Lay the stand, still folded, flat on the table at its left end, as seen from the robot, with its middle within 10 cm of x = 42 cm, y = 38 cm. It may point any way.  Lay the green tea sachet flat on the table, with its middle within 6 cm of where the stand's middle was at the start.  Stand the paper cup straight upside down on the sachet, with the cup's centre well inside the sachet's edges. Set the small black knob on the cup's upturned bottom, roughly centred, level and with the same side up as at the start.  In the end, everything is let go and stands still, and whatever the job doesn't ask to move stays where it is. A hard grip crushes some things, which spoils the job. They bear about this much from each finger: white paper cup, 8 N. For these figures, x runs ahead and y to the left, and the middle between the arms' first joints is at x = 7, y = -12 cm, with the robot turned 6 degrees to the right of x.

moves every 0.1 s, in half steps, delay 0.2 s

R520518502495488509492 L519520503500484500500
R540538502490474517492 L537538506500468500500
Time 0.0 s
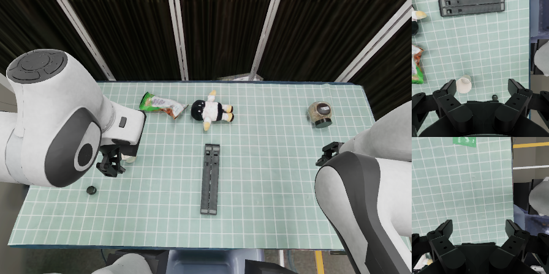C566 R576641281499600496488496401085e562553167 L452638298500600499488499401085e439554180

R561556504484464524495 L555558507500454500500
R571566509481458528500 L567574508498448501500
R574570514481456528500 L569580508497444499500
R573572519481454526500 L565580509497442499500
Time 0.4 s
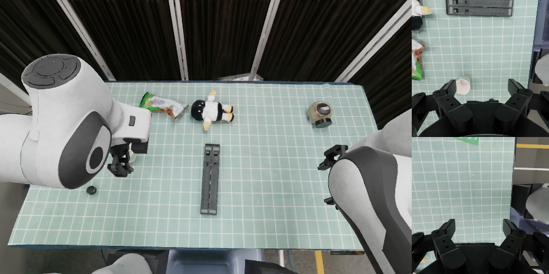C566 R581645280492599492500492400077e565552171 L456641298500600501502501400085e440553181

R573572519479454527500 L563580510497442499500
R573570519479454527500 L561578511497442499500
R573570519477454527500 L561578511497442499500
R572568515478454529500 L561578511497440499500
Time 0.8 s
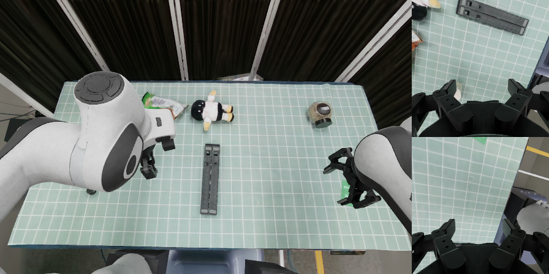C566 R592654281481597482522486403077e570547186 L466651299500600501529501404085e443551187

R570568516478454529500 L561580511497440499500
R570568516477454532500 L561580511497440499500
R570568516477454532500 L561580511497442499500
R571568517477454532500 L561580511497442497500
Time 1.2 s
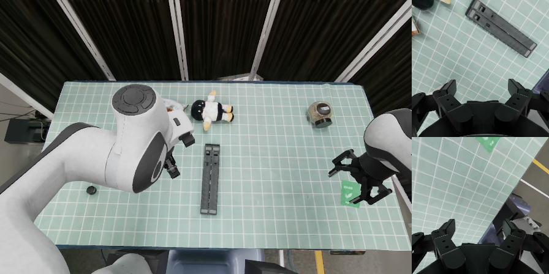C566 R602664281475592469545483413077e574546206 L476660301500600501554501416085e447548195

R573568517477456532500 L564580512497442497500
R574570516477456532500 L566578511497440497500
R576570515477456532500 L569578514497440497500
R578570514477456534500 L570576516497440497500
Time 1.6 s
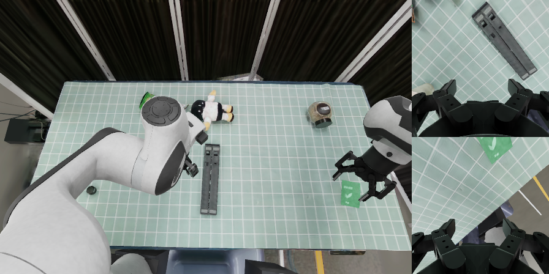C566 R612672282473585454567482427077e578550227 L484670301499600502575502434085e451547205

R575570513477456534500 L568578516497442497500
R575572513477456534500 L566578517497442497500
R575578511478458529500 L564584518497446497500
R572580510479462527500 L564588516496452495500
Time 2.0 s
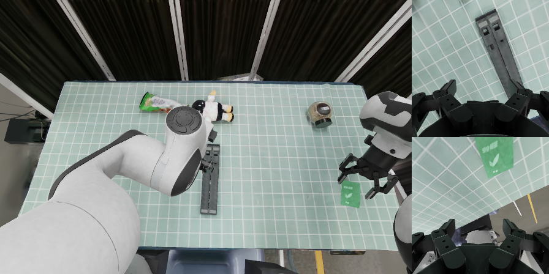C566 R622682283472576441583488445077e582560245 L493679302499600502591502458085e454546217

R560570509483468521500 L556580515494460496500
R551564508486474517500 L550576511493468494500
R542554506488480514500 L542568510494474496500
R535544505490484513500 L534562509496480495500
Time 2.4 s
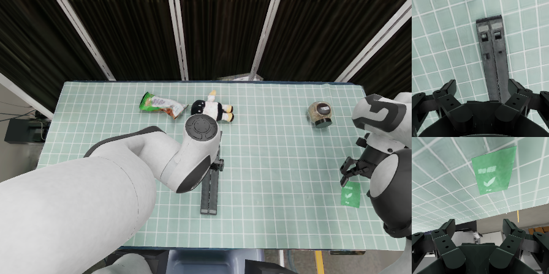C566 R631692284475568431592494461077e587571258 L500689304498600502598502480085e454548232

R529536503491486510500 L527554508497484497500
R525530502491488510500 L525546507497486497500
R522526501492490508500 L523540503497488497500
R520522500492492508500 L522534501498490496500
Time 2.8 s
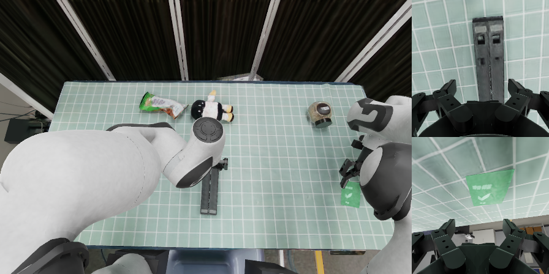C566 R635699285477565427595497468077e590578264 L504697305499600501599501489085e453551243

R517520499494492507500 L520532502499492498500
R517520499494494507500 L518532501499492498500
R517520499494494507500 L518530501497492499500
R514516498493494505500 L516526502497494499500
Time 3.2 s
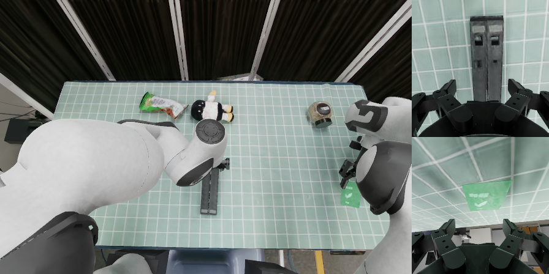C566 R637702285478564426596499471077e591582266 L506700305499600501600501493085e453553248

R512512497495496504500 L513520501
R507506497495496504500 L512516502
R507504497495496504500 L509514501
R506502498497496503500 L506512499
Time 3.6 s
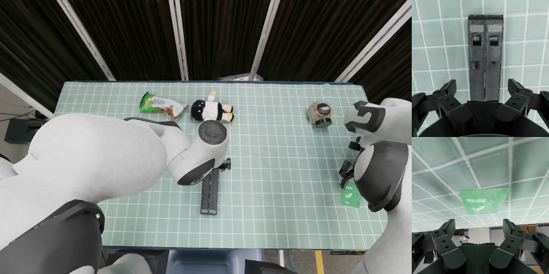C566 R638704285479563425596499472077e592584267 L507702305499600500600501496085e454554251

R506502498 L506512499
R506504498 L506512499
R504502498 L506510499
R504502498 L504506500
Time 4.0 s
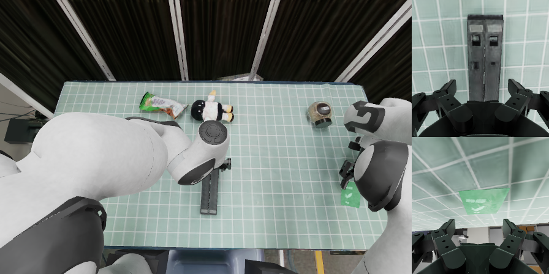C566 R638704285479562424596500473077e592584267 L507703305499600500600501496085e454554251

hold
hold
hold
L498496501
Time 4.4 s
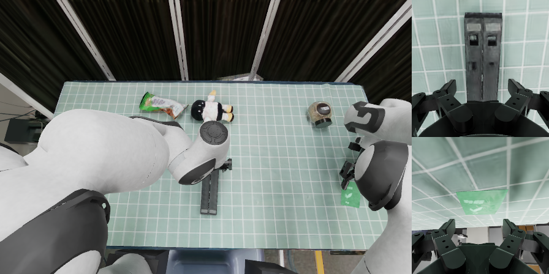C566 R639704285479561424597500474077e593585267 L508704305500600499600500497085e454555253

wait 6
R501510497 L499508492
R504518494 L498518486
R506526493 L498524481
R506524493 L500524480
R506526498 L500526480
R505526502 L500526480
